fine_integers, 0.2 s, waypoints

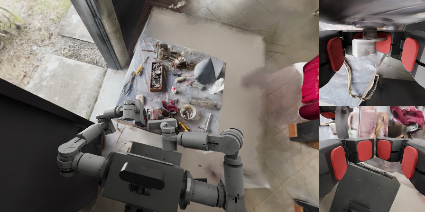R 366 31 158, 27 18 -94, 33 -94 -9, 2. L 373 149 46, 3 -10 -99, -95 -31 1, 1. Camera 128 -36 1303, 30 7 -95, 23 -97 0
36650,3100,15770,-29292,-4793,-4572,185,37301,14863,4611,24843,-18082,1262,137

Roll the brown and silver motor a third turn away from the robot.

37438,3422,16048,-29196,-4773,-4735,0,37843,14934,4579,24880,-17985,1259,0
